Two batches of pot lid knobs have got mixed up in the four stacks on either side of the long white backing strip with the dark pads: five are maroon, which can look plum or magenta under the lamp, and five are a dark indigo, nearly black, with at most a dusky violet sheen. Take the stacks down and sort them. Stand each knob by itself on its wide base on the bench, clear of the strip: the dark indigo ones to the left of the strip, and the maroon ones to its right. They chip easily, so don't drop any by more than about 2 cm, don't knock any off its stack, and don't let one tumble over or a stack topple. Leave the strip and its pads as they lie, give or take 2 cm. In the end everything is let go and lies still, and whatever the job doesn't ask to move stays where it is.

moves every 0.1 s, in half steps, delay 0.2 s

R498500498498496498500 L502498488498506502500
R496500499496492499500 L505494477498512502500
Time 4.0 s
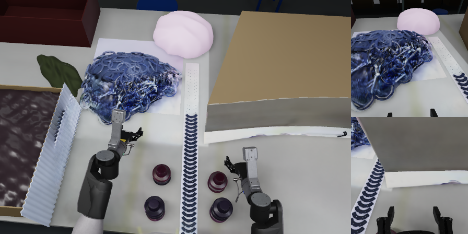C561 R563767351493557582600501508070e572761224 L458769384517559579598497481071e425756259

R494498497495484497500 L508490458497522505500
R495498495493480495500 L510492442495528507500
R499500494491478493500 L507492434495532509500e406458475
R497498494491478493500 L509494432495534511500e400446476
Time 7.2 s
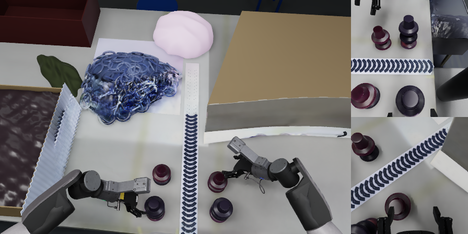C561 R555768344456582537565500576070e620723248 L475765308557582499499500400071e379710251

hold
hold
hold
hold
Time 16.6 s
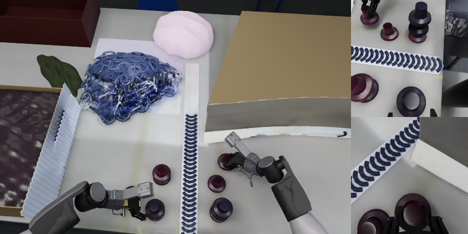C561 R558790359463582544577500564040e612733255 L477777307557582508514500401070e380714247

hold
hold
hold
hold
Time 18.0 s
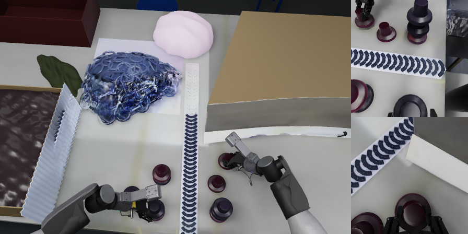C561 R560796361463582544577500564040e610734257 L483784308557582507513500401070e384724249

R500510498 L506512503
R500512498 L505510503
R498508498498500500531 L502506502500500500460
R498506498498500500531 L502504502500500500460
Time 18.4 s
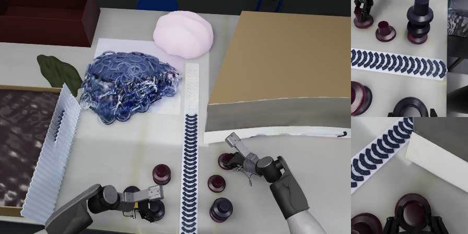C561 R560798362463582545577500564040e610734257 L484786308557582507513500401070e385726250

R498502498500498500524 L500502502500500500463
R498502498500498500506 L500502502500500500481
L498502502500500500482
L498502500500500500482
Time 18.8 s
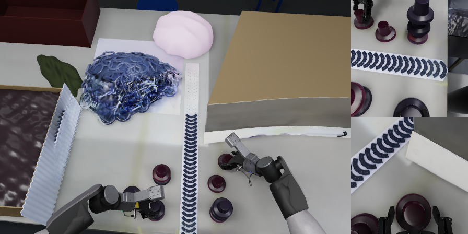C561 R560798362463582544577500564069e610734257 L485787308557582507513500401040e386726250

hold
R500488498 L498494500
R500476498500496500500 L498486500
R491452495500490500500 L492474501500498500490
R485440492500488500500 L486466502502496500490
R469444480502488500500 L474470502
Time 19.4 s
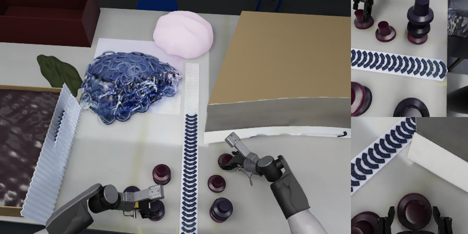C561 R559794360462582542575501567069e611732257 L484784308557582507514499401040e385724250

R457458466502488500500 L467476498500496500490
R445472455502486500500 L462482499
R443480453500486500500 L460486500500496500490
R441488452500486502500 L458492500
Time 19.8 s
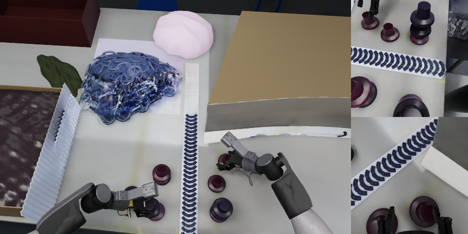C561 R551785355459582539568499573069e613730257 L478779308557581509516499401040e381717247

R441492452500486502500 L457496498500496502490
R440496450498486500500 L457500498
R438496450500486500500 L455502496500496502490
R438498450500486500500 L455504498
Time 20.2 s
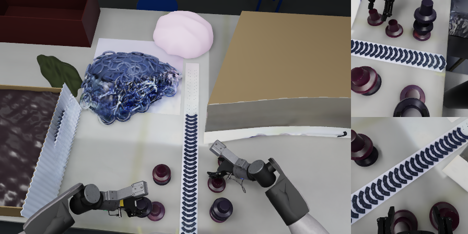C561 R540783345455582535561500579069e613731255 L471778308557581511519500402040e378705245

R438502448500486500500 L453510496499496504490
R438502450500486502500 L455512496
R438504448500486502500 L453514494499498504490
R440504450500486500500e493504507 L455514496498496502490
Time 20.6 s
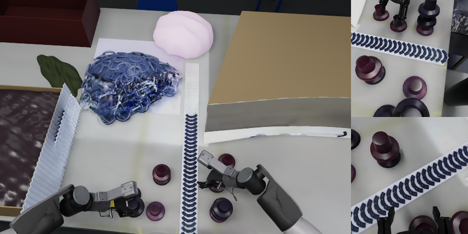C561 R528783336452582531553500584069e612732255 L463779309557581513522500403040e376688247

R438504450500486500500e491504511 L455514498
R439502452500486500500 L458514500500496502490
R437502450498486502500 L458514502
R437502452500486502500 L460514500500496500490
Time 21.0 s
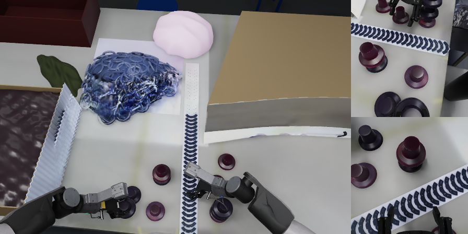C561 R517784326450582526546500589069e610734256 L454782308556581514525500403040e377677250

R439502452500486500500 L460514502500494500490
R437504450500486500500 L460516502
R437502454500486502500 L462516503500496502490
R460500471500490502500e490500518 L476510501
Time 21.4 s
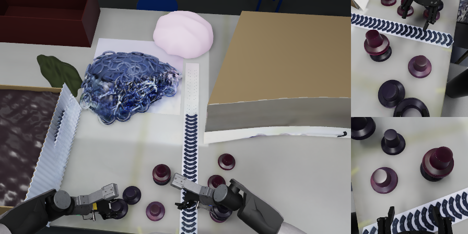C561 R504785316447582520536500593069e606737259 L446785308556581516528500404040e378673250

R467502478500492502500e493496519 L482510501
R467504480502492500500 L482510501500498500490
R464504475500492500500 L482512501
R473502482 L488508500e497510492
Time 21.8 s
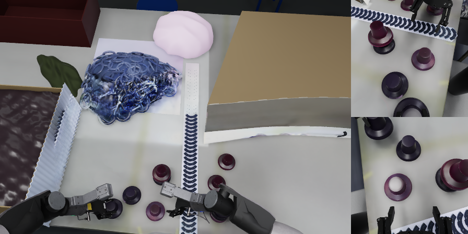C561 R497786311446582518531500595069e603739261 L442787309555582517529500404040e378673250

R478502487500496500500 L492506499
R478504489e494494515 L494506501500498498490
R483506492500496502500e498492516 L494504501
R487504496 L496504501
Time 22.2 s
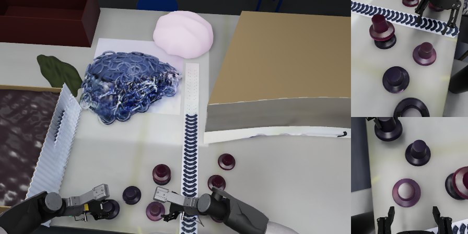C561 R493787308445582516529501596069e601740263 L439789309555582517530500405040e378674250

R489504493500496500500 L496504501
R487504494 L496504499
R485506496 L496506499
R490504497e498490514 L500504498
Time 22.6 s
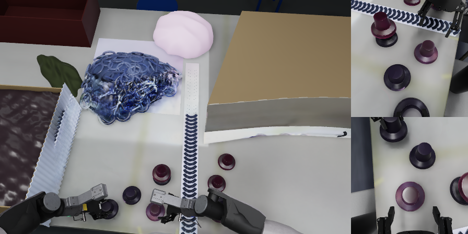C561 R490788307445582515526500597069e600739265 L438790309555582518531500405040e378675249

R495502497e502488514
hold
hold
hold
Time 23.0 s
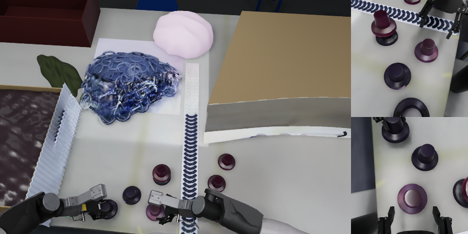C561 R489789307445582515526500597069e599739267 L437790309555582517531500405040e378676249

hold
R490510501 L496508501
R482522502 L490516499
R478530503 L486522502
R480528503 L490522501
R484524502e488498516 L492518501
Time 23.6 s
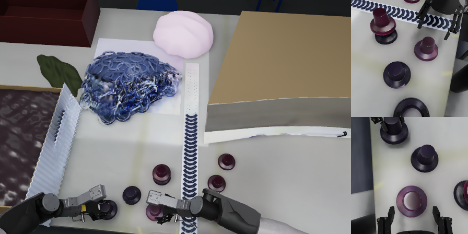C561 R487792307444582515526500597069e598739268 L436793309555582517530499405040e377678249

R490516501e494492515 L494512501
R492512503 L496510503
R490510501 L498510502
R490512501 L496510503
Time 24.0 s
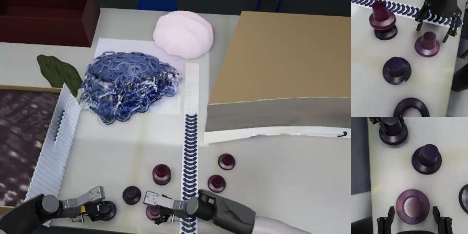C561 R484796308445582515526500597069e596740270 L435796309555581517530499405040e377681249

R492512501 L496510501
R492512501 L496510501
R492510501e496494513 L496510501
R494506501500498500460e498490512 L496506503500498502532
